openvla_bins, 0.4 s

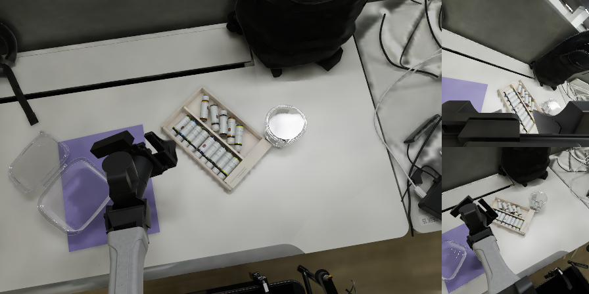R -145 5 917, 12 -70 71, 87 -28 -42, 71. Camera 1089, 0 -28 -96

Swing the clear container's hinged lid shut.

90 133 129 135 139 101 249
